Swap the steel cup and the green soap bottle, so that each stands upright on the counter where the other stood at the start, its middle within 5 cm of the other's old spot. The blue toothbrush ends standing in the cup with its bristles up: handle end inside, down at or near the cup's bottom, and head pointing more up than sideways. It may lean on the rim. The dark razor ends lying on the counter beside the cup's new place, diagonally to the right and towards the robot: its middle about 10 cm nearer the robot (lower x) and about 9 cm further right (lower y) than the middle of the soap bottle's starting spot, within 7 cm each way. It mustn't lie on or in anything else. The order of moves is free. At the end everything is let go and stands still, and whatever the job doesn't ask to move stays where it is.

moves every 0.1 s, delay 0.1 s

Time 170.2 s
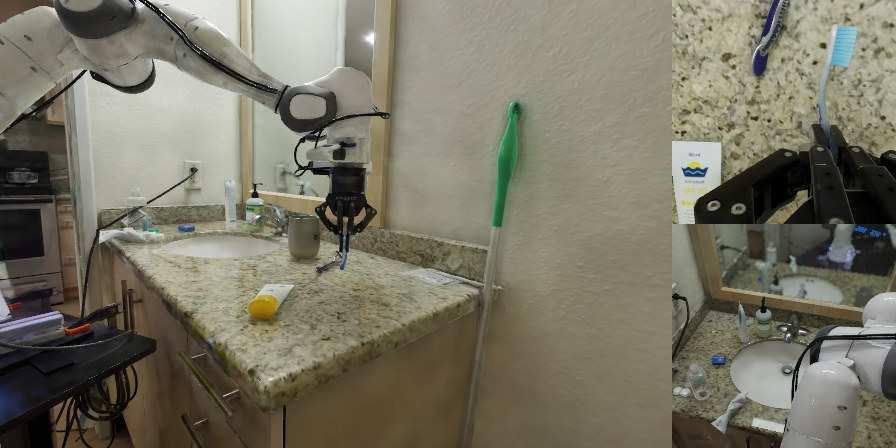C509 R504535430498600507600502499008e389437428

R480454550532495501493
R478454552533495501493
R477455552533495501493
R478455551532495501493
R479455550532496500493
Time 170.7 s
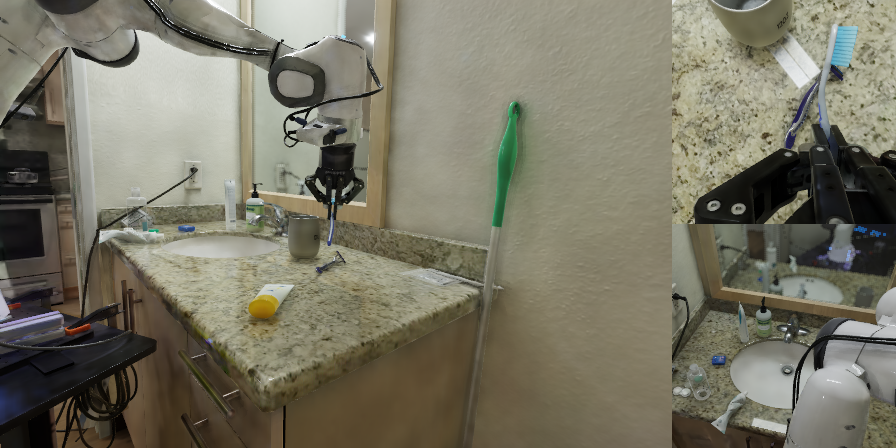C509 R496520448494591542600505504008e385429421

R480455550532496500493
R480454549532496500493
R480453548532496500493
R481452547532497499493
R482451547532497499493
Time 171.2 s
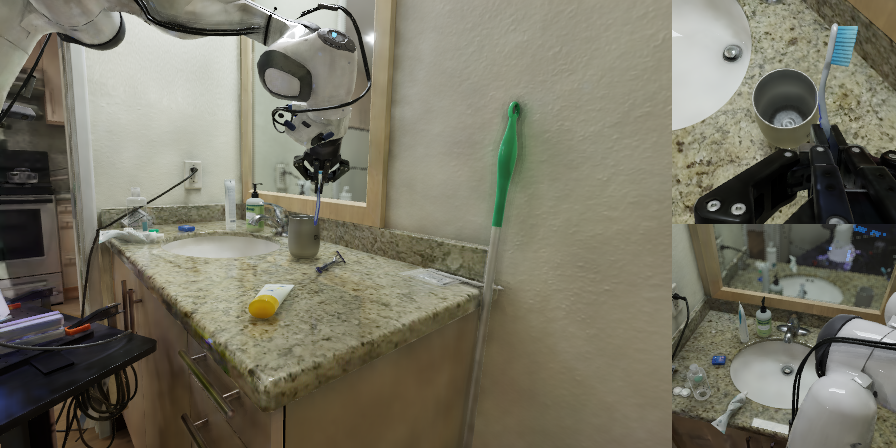C509 R488506467489570571599506510008e381424417

R482451546532497499493
R482451545532498499493
R486464538528499498493
R489477530524499498493
R495497517517500497493
